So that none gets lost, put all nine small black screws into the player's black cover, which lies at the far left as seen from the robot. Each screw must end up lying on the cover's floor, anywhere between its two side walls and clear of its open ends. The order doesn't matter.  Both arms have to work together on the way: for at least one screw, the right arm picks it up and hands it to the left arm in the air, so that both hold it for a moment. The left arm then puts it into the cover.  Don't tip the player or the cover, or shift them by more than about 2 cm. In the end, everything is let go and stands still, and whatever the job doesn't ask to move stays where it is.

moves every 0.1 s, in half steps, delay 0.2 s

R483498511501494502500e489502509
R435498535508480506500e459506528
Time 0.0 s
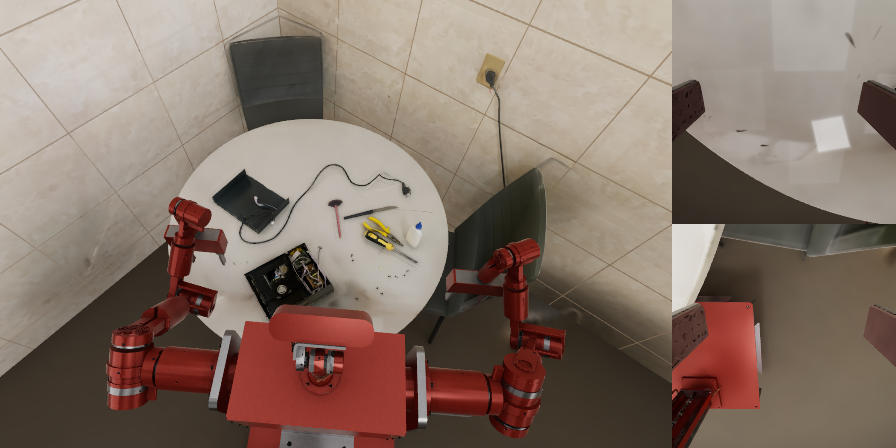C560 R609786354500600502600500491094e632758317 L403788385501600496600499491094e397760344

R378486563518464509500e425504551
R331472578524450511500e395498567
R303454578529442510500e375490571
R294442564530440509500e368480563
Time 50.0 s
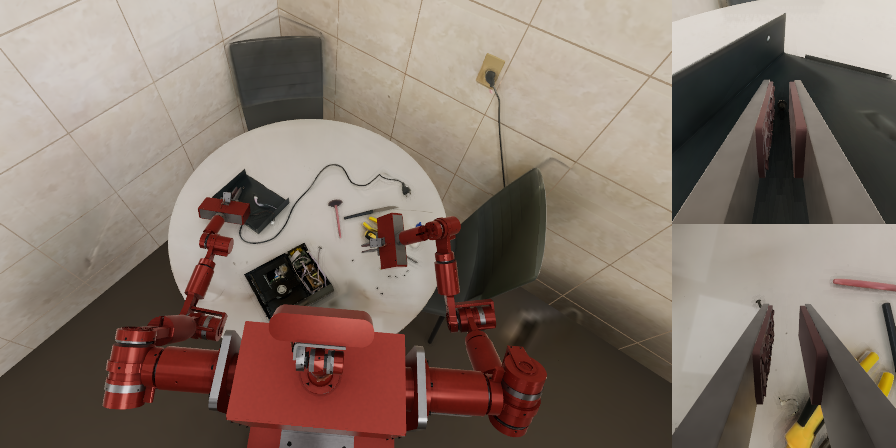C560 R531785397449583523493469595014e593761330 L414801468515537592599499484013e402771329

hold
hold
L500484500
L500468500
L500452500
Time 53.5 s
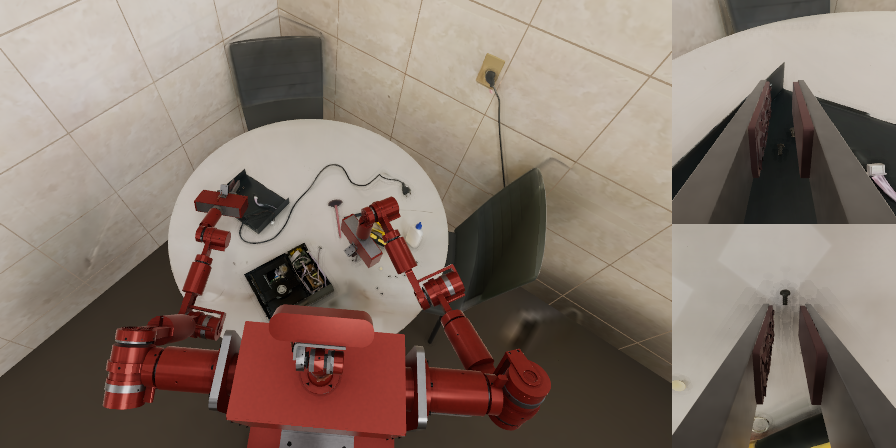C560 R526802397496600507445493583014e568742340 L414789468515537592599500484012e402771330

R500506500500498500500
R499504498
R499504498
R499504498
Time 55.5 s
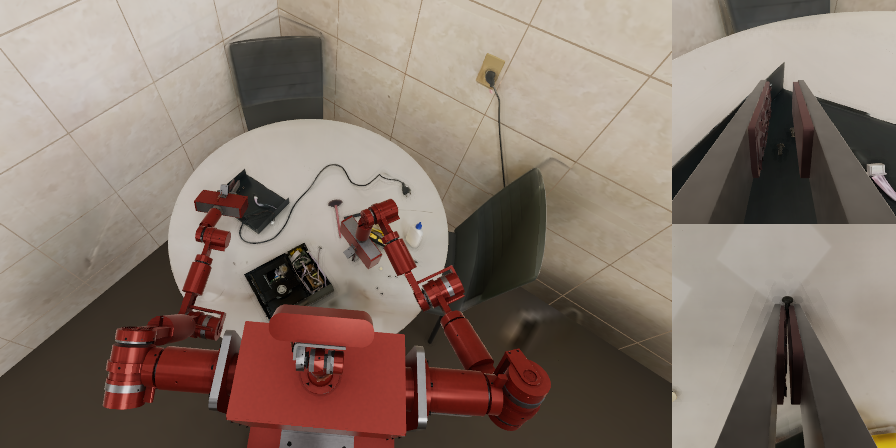C560 R525804397496600507444492582001e568742340 L414789468515537592599500484012e402771330

R500484500
R502478499
R500472500
R500484500
R500496500
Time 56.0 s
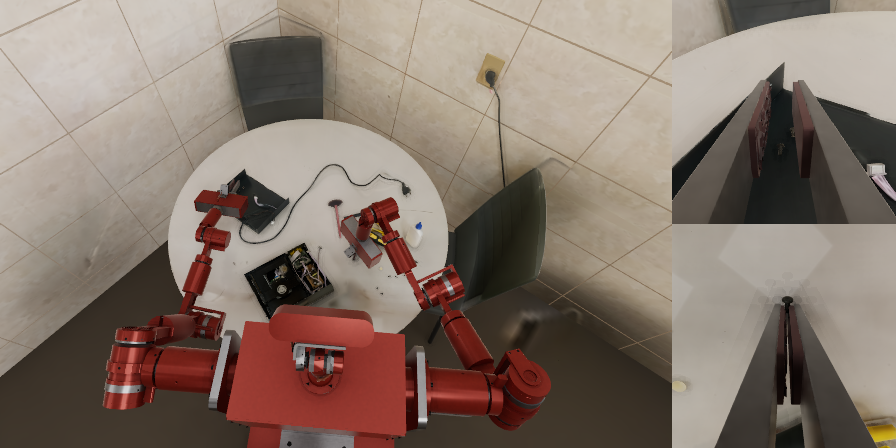C560 R526801397497600507444493582001e568742340 L414789468515537592599500484012e402771330

R500500500
hold
R496498501501502504499e504502499
R491492502501510517499e520516496
R489486506501522530499e539532491
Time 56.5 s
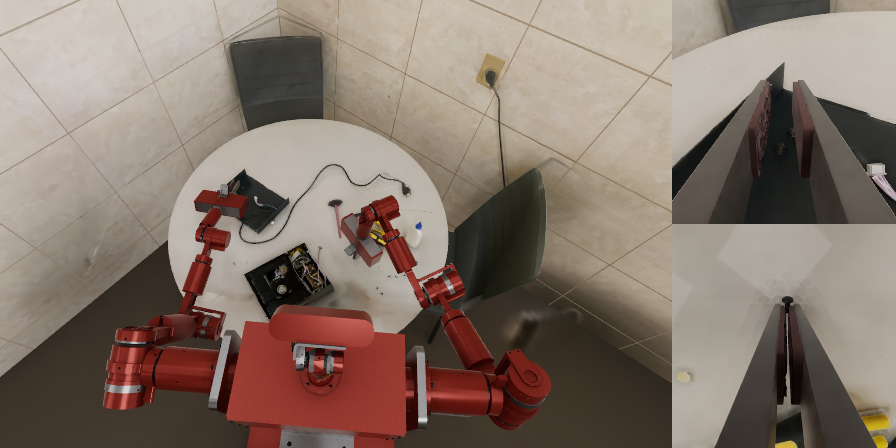C560 R525800397496600507444492582001e569743340 L414789468515537592599500484012e402771330

R495478507502528540499e553546486
R505468506503530544499e564554477
R519460505503534544499e568554470
R528456500503532542499e567552466
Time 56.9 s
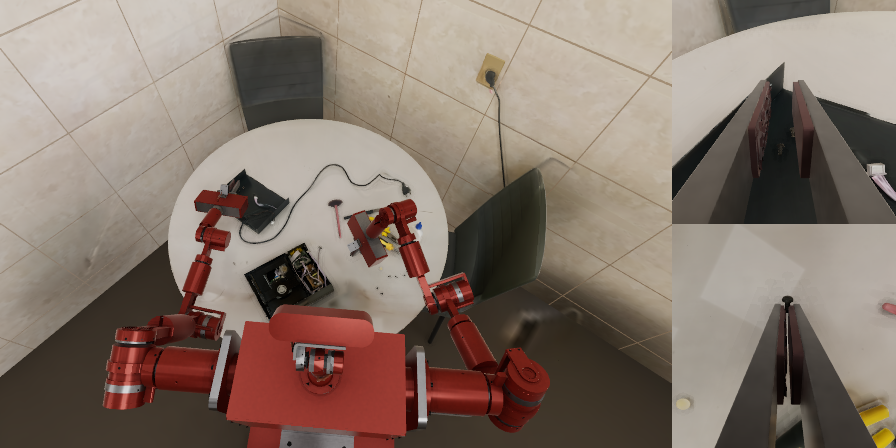C560 R524794398470595512465477591001e578750337 L414789468515537592599500484012e402771330

R533458493502526534499e559544465
R535466492503520526499e547534469
R523480494501512514499e530520480
R509494498501504504499e512508493
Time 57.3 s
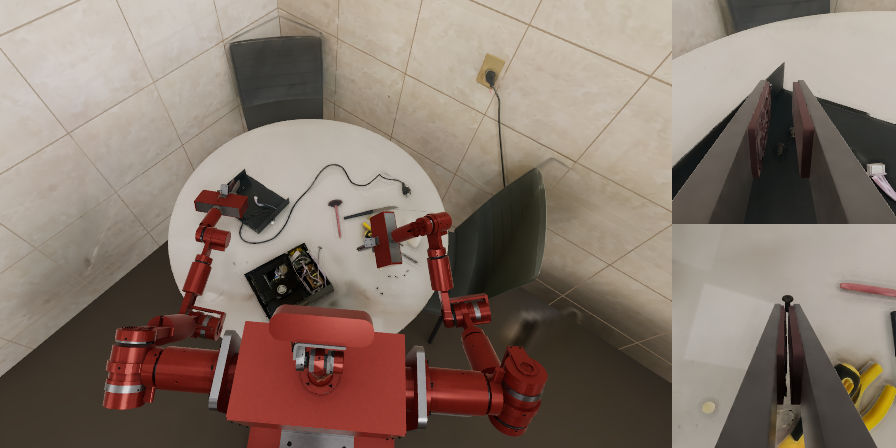C560 R530785397450584523492469595001e590759331 L414789468515537592599500484012e402771330

hold
hold
hold
hold
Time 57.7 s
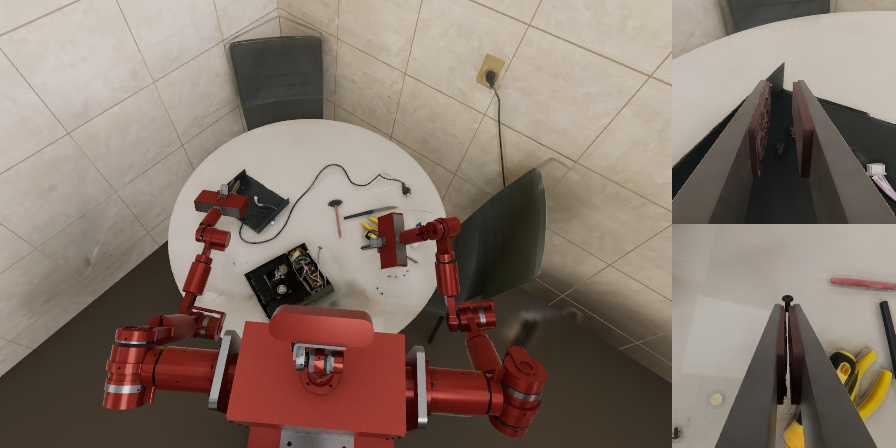C560 R531784397449582524494469595001e593761329 L414789468515537592599500484012e402771330

L513494503500502500500e503498503
L551482502501512502500e502496509
L601466500504524505500e500492516
L644454493508536506500e499488521
L677448477509544508500e499486527
L706446456509552511500e500482531
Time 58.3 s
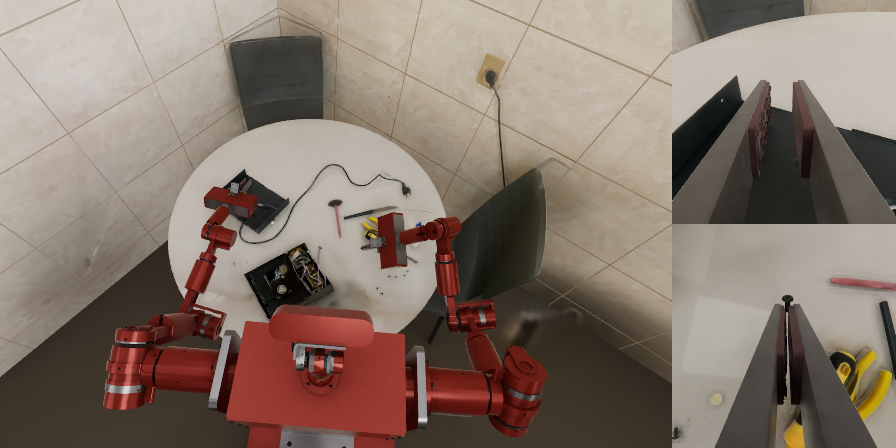C560 R531784397448582524495469595001e593761329 L434784467530535589594503467012e402769333

L718454429510558515500e501478533
L721464398510562515500e499476534
L711478370508564516500e501476533
L686496351508562519500e502476532
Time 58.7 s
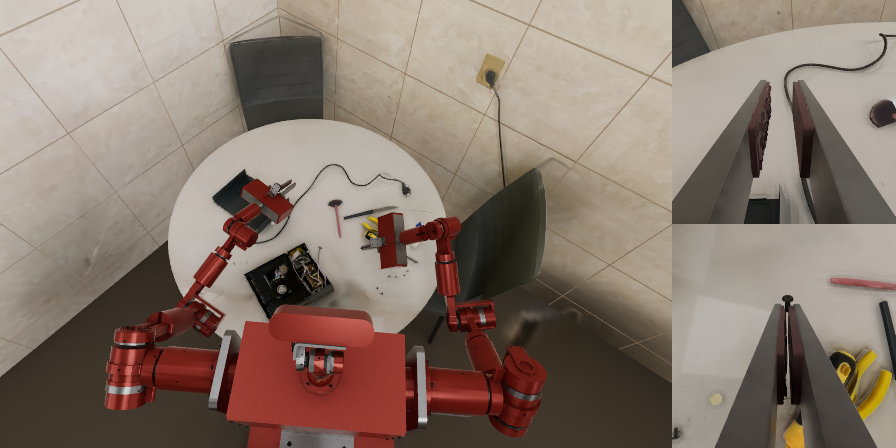C560 R531784397448582524495469595001e593761329 L481774452561534571572515432012e402765339

L660510339508560519500e503476529
L631524334505556519500e503478526
L598528345504550517500e503480523
L569530366504542515500e504484517
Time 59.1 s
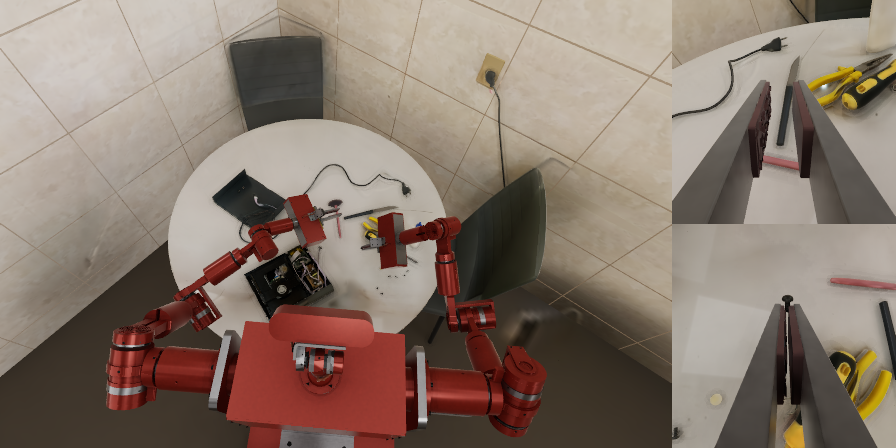C560 R531784397448582524495469595001e593761329 L517776418582542540531527409012e402760345

L541526402500530510500e502488512
L520516445501516507500e501492507
L508504481501506502500e500496503
hold
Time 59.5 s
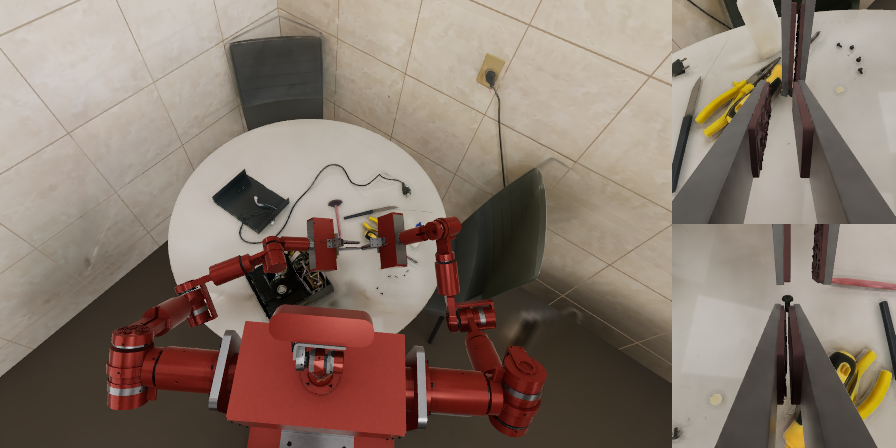C560 R531784397448582524495469595001e593761329 L527781396585548521507530405012e403758348

hold
hold
hold
L501500502
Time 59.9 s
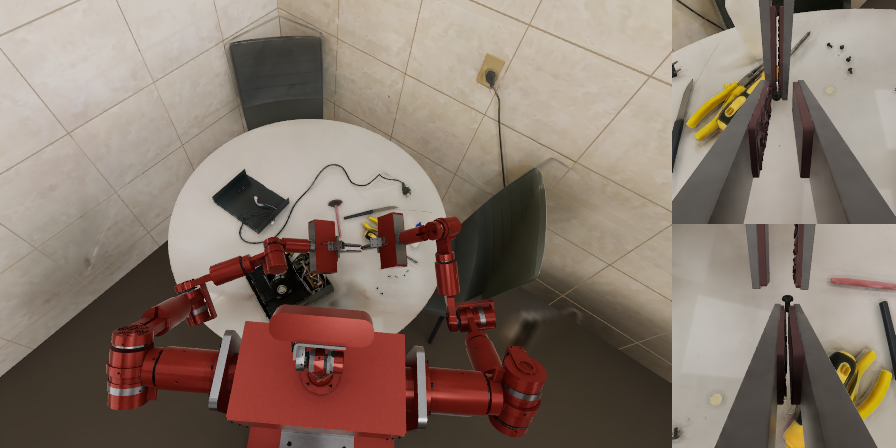C560 R531784397448582524495469595001e593761329 L528781396585548521506530405012e404758348

L503502503
L503502503e522518482
L503500503e528524474
L506502501
L504500502
L504500502
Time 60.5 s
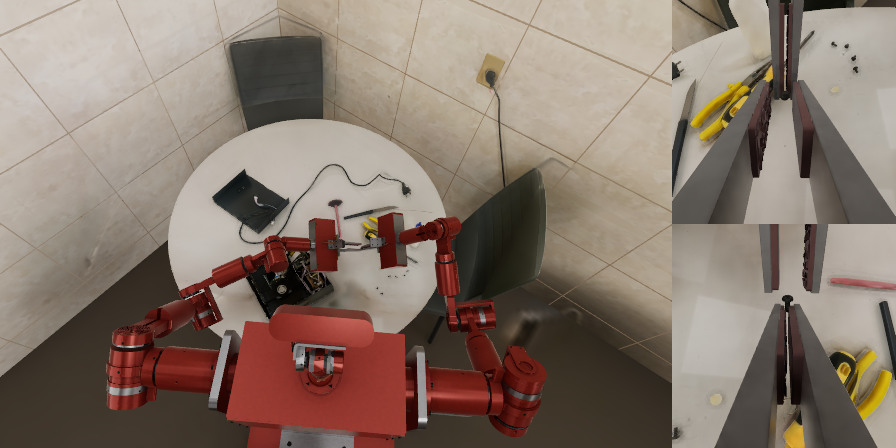C560 R531784397448582524495469595001e593761329 L528781397585548521506531405012e406760346

L504502502e522514482
L504502502e525516480
L506502501
L504502499
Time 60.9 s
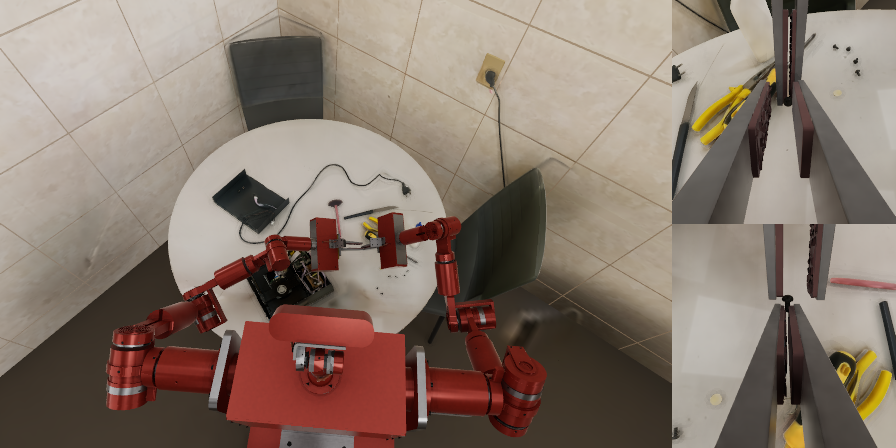C560 R531784397448582524495469595001e593761329 L529781397585548521506531405012e409761344

L503504500
L506502501
hold
hold
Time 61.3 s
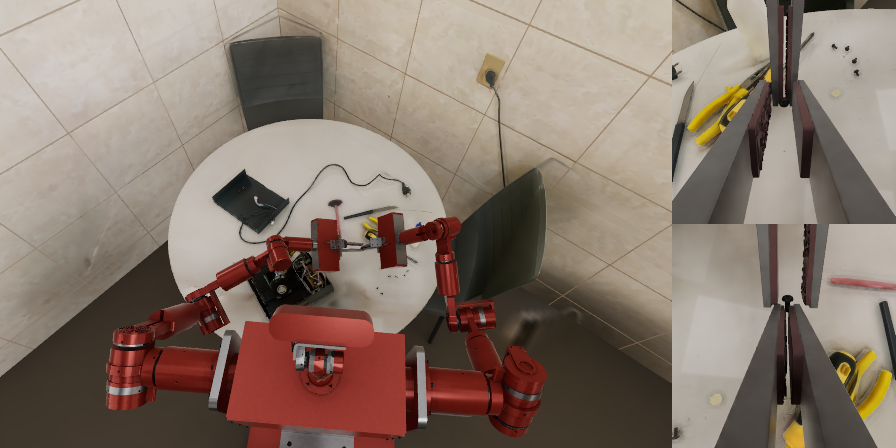C560 R531784397448582524495469595001e593761329 L530782397585548521506530405012e410762343

hold
hold
L500500500500500500488
L500502500500500500488
hold
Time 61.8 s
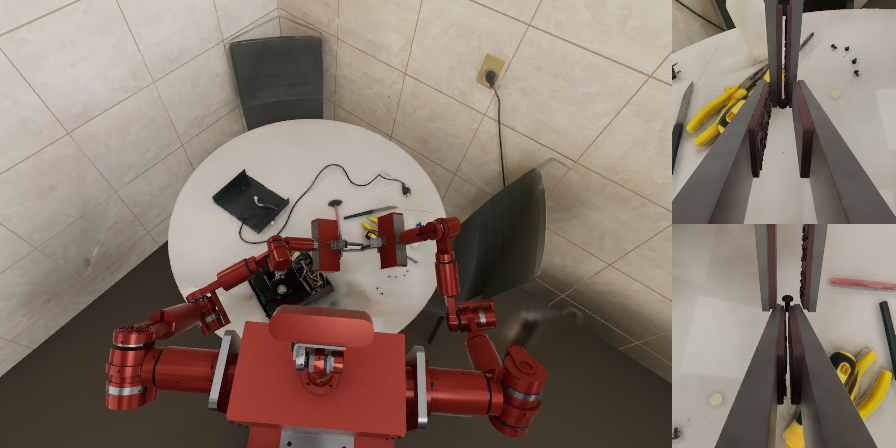C560 R531784398448582524495469595001e593761329 L530782397585548521506530405005e410762343

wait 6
R500500500500500500514
R502500499500500500513
R502500499500500500506
hold
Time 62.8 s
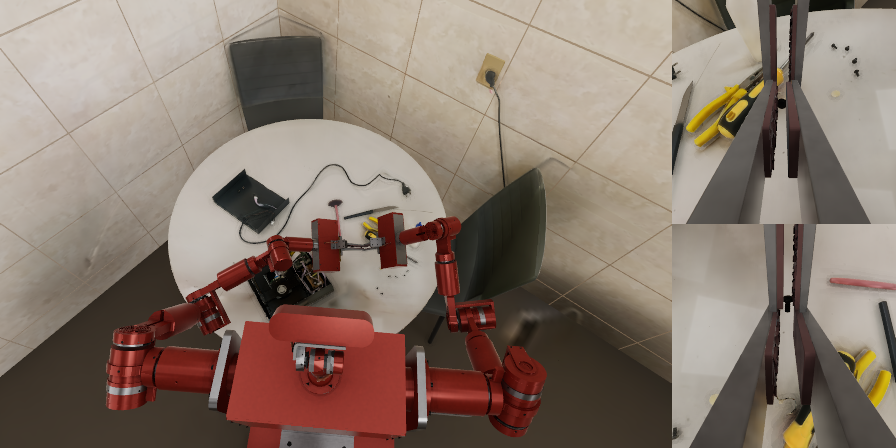C560 R531784397448582524494469595014e593761329 L530782397585548521506530405005e410762343

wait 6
L498478494
L497456487
L484428500
L473408517
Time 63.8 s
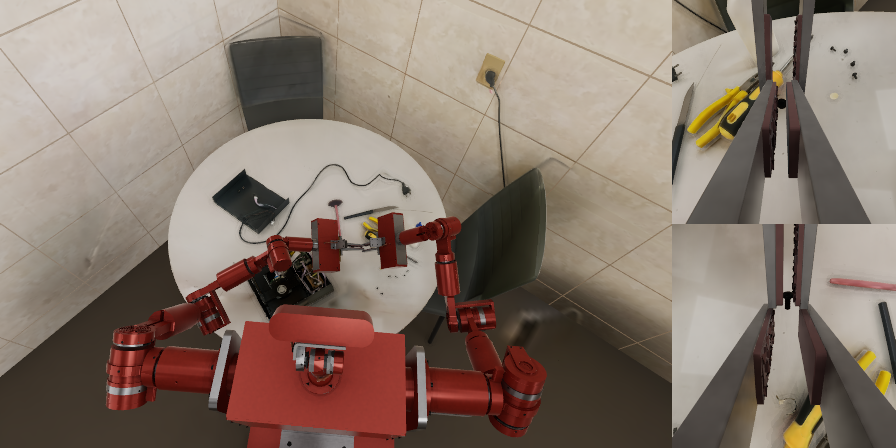C560 R531784397448582524494468595014e593761329 L530778396585548521506530405005e410761344

L481442515
L495486504
hold
hold
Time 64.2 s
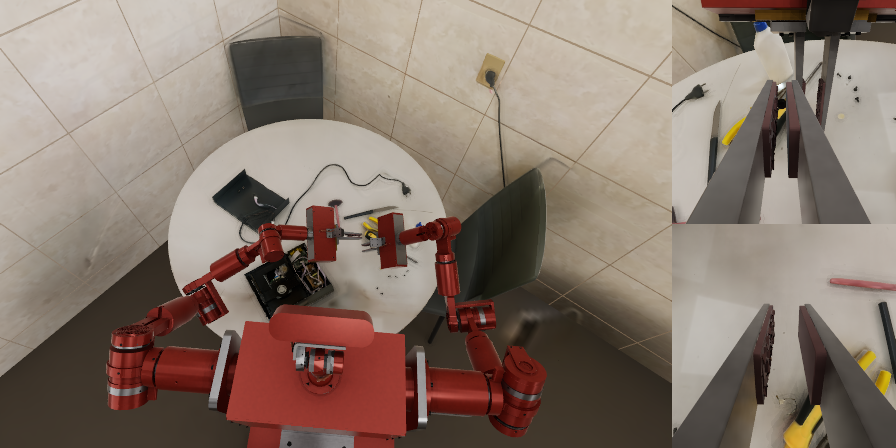C560 R531784397448582524494468595014e593761329 L527765398586547521506531405005e409757348

hold
L493502516497494500497e499502498
L466502563495480497497e495506494
L429504619492460494497e489514486
L385514663488442489497e485520479
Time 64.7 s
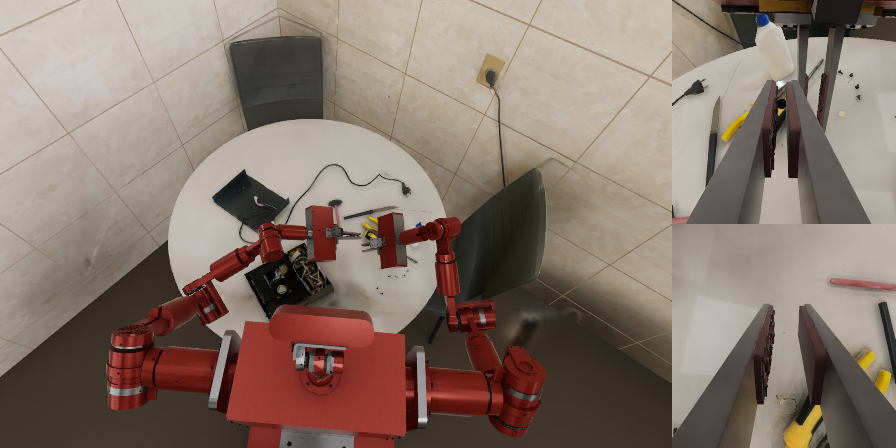C560 R531784397448582524494469595014e593761329 L523766403584547525512529405005e408758347

L341528681486430489497e483524473
L295548685483422488497e482526468
L258562666484420487497e482528465
L235578633483420488497e483528463
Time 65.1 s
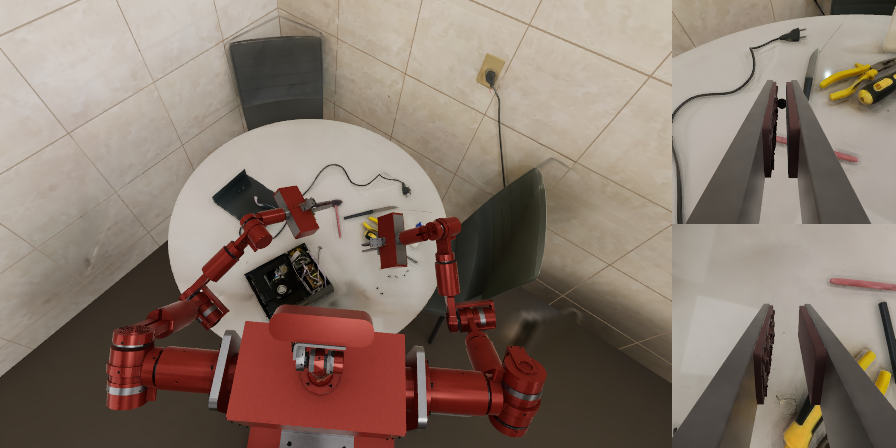C560 R531784397448582524494468595014e593761329 L490771441567545559560515421005e405762342

L236584591484424490497e485524466
L247586554487432493497e485522466
L287576521489446496497e487518472
L336560504492458496497e492512478
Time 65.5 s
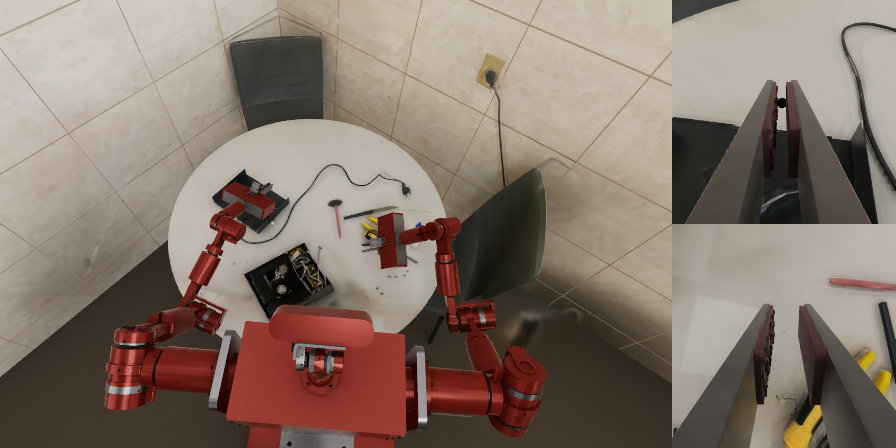C560 R531784397448582524494468595014e593761329 L434789463529550582594502465005e402767336

L405534497496476498497e496506488
L465512498497490500497e499502496
L494500499
hold
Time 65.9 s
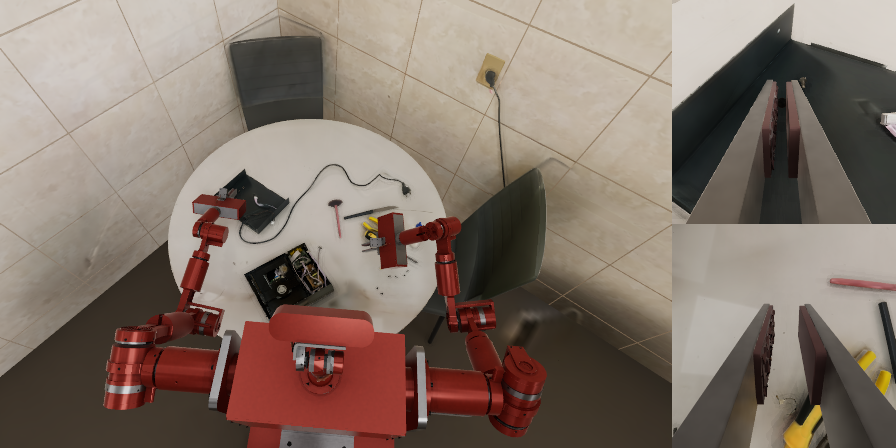C560 R531784397448582524494469595014e593761329 L411797463513553584599499486005e400770332

hold
hold
L500512500
L500524500
L501516502
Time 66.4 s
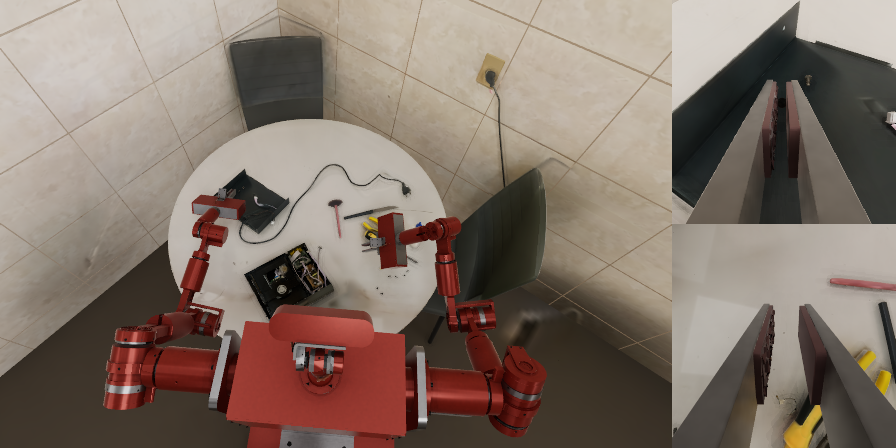C560 R531784397448582524494469595014e593761329 L410798463512553584599500486005e400770332

L500508500
L500508500
L500506500500500500514
L500502500500500500508
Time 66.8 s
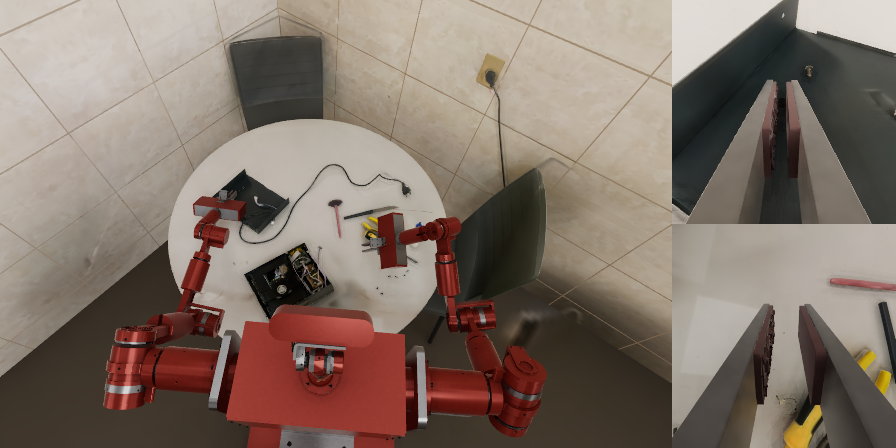C560 R531784397448582524494469595014e593761329 L411801463512553584599500486005e401770331

hold
hold
hold
hold
